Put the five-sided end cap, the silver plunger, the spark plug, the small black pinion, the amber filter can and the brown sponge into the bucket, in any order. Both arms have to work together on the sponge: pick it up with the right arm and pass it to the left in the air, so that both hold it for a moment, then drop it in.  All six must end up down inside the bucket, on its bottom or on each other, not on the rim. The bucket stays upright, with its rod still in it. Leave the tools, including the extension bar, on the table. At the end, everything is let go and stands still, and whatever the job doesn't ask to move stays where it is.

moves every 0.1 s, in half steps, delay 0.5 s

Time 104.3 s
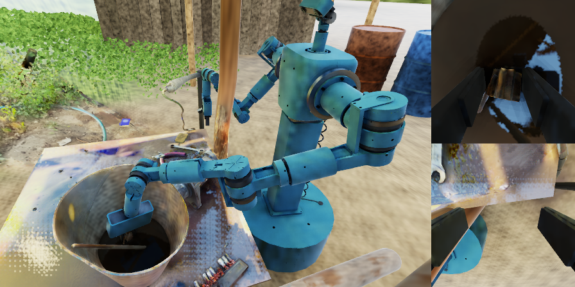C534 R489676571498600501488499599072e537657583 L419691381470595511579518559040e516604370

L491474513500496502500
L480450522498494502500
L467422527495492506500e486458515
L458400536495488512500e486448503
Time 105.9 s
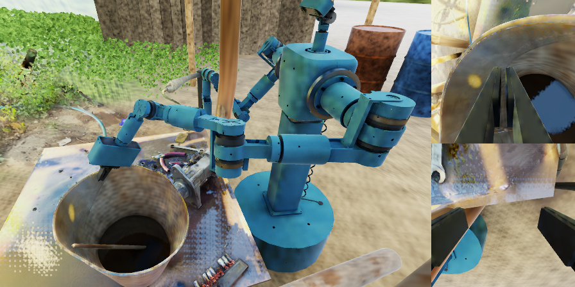C534 R489676571498600501488499599072e537657583 L398634407437575480559563551004e511579383

L529582527476518504500
L538606506478514500500
L533616493484514496500
L528622485489514493500
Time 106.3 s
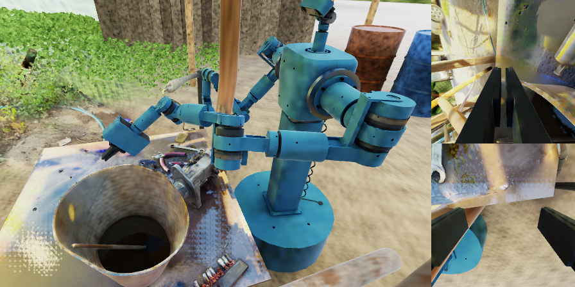C534 R489676571498600501488499599072e537657583 L398634426422558477556581518004e511581390

L514608483492512495500
L499596488494514495500
L484570494498516498500
L476548500500514500500
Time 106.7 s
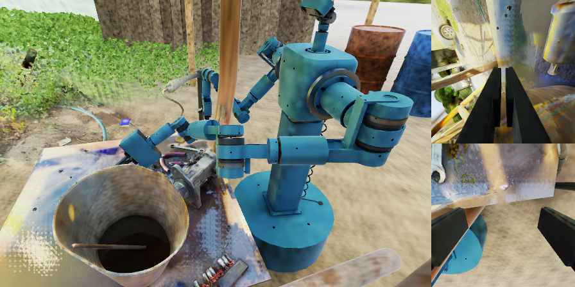C534 R489676571498600501488499599072e537657583 L404655428419554477556583497004e513591390

L488524501500508500500
L500506502
L502502504
L503502506
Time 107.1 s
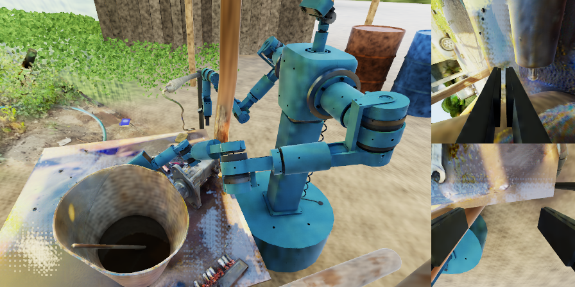C534 R489676571498600501488499599072e537657583 L404675425418555484557581486004e515602388

L503500506
L501500506
hold
hold
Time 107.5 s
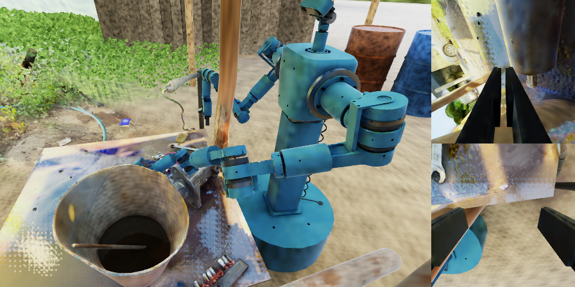C534 R489676571498600501488499599072e537657583 L402678424418555485557581483004e516605388

hold
hold
hold
L470512499498516502500
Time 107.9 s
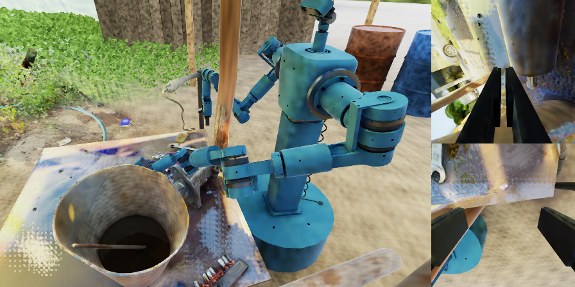C534 R489676571498600501488499599072e537657583 L402678425418555486557581483004e516606389

L440526500496530502500
L446524496496528504500
L459516506497524506500
L478522502496520504500
L492522503494518501500
L498516500494510499500
L498500496494504501500
L512502499499500494500
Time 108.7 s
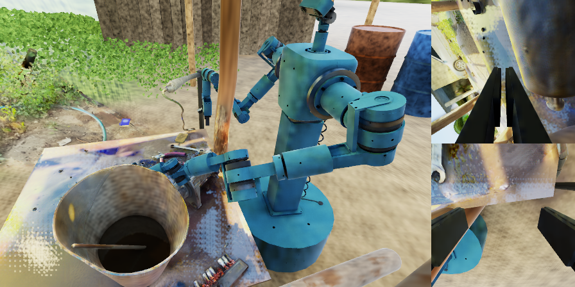C534 R489676571498600501488499599072e537657583 L391683425415553503550582471004e519612392

L524506500501498488500
L529500507503500490500
L535496510503502494500
L539498510
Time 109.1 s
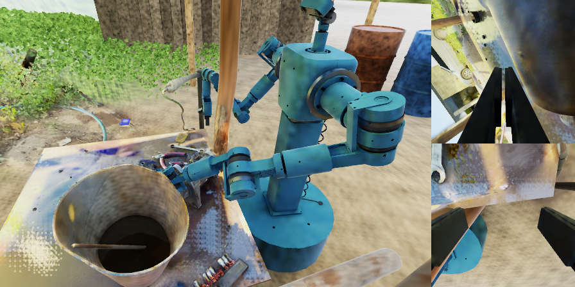C534 R489676571498600501488499599072e537657583 L389685426415552509546581464003e520614395

L539500508502500502500
L539502516500500504500
L536504520
L524502525
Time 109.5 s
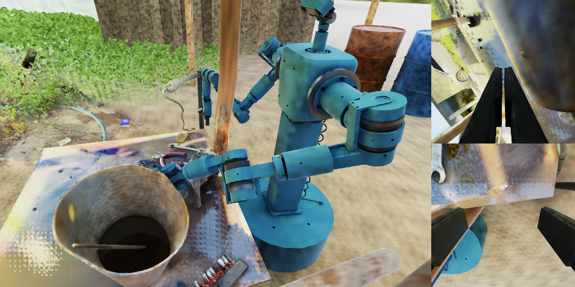C534 R489676571498600501488499599072e537657583 L396685427419557509551578464002e517609386

L513502527
L511490515
L511478507e489470489
L528464505500500498538e487454473
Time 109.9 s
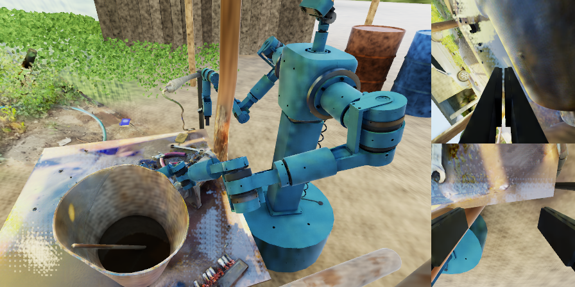C534 R489676571498600501488499599072e537657583 L404684430417556509550579464002e516608378

L546454503500500498538
L530474503500502498524
L504494498500502498509
hold
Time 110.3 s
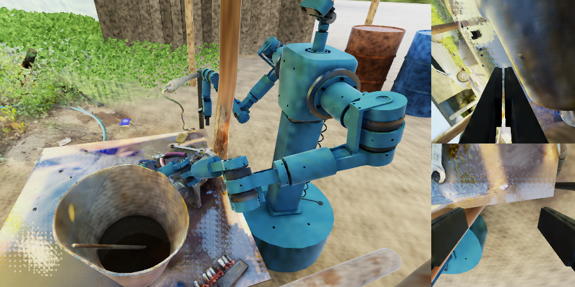C534 R489676571498600501488499599072e537657583 L407683434418557509550579464002e516606376

hold
hold
L509502489499492488510
L516506480499484474510
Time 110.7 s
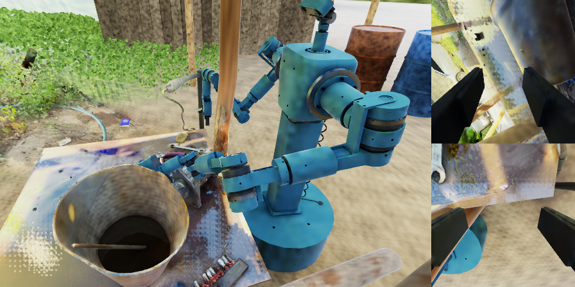C534 R489676571498600501488499599072e537657583 L413678434419558510552578465040e514599372

L519502476497482470500
L521498474497480470500
L523500470499476470500
L528504467499470470500
L521514474498470476500
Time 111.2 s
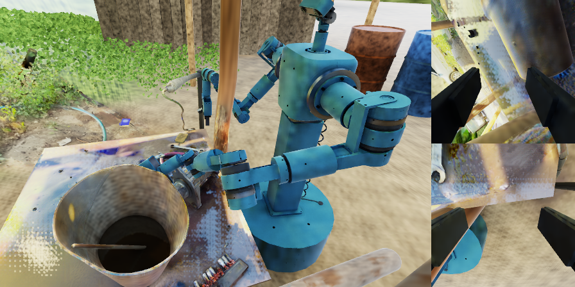C534 R489676571498600501488499599072e537657583 L415679431425567504562572468050e513595374

L512526483500472482500
L501538492503476492500
L488544497504478500500
L494528499502488500500
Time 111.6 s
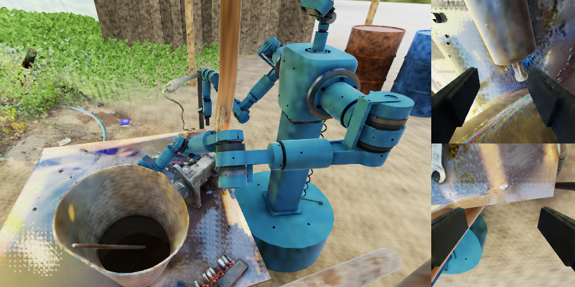C534 R489676571498600501488499599072e537657583 L421681423445583490583553481050e511587383

L502508504
hold
hold
hold
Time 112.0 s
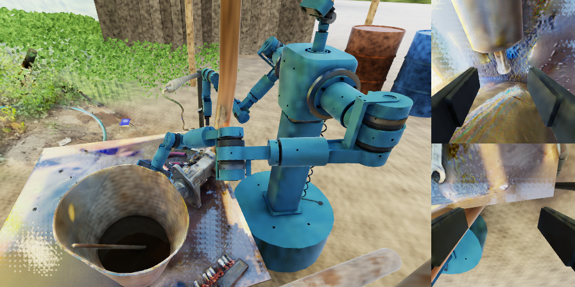C534 R489676571498600501488499599072e537657583 L420687420454587481588547499050e513592392

hold
L488516495503488506500
L475530489509476511500
L472544495509490513500
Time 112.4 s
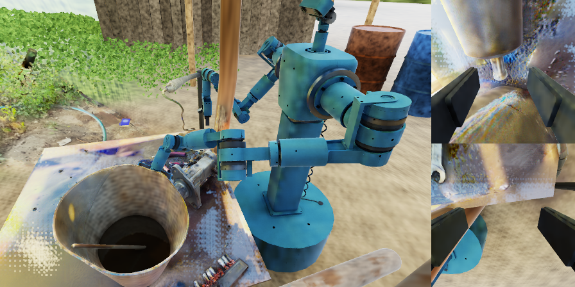C534 R489676571498600501488499599072e537657583 L421689421454587481588547499050e515597397

L470550501509506515500
L478542498505508511500
L482530496503506508500e518538516
L492516497502502504460
L500506498500500500460
L500500502500500500463
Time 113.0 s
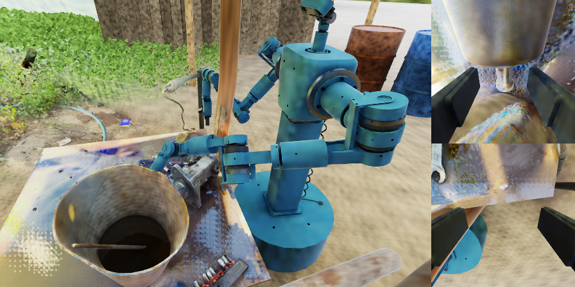C534 R489676571498600501488499599072e537657583 L414696420446583484583555509050e518606402

L500500500500500500476
L500500502500500500477
L500500500500500500477
L500500500500500500477
